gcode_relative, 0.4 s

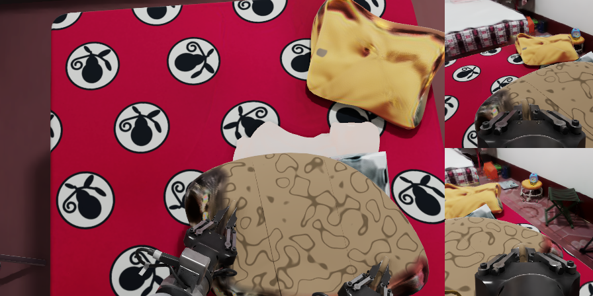R 296 -340 167, 65 -52 -56, -62 -79 0, 10. L 419 -89 163, 72 -42 -55, -50 -86 0, 11. Camera 101 -44 1356, 34 -3 -94, -9 -100 0

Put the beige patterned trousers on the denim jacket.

T1 G91 G1 X-6.8 Y-8.0 Z-17.5 A0.0 B0.0 C-0.2 S0.0
T2 G91 G1 X-6.7 Y-8.1 Z-17.9 A0.0 B0.0 C-0.1 S0.0
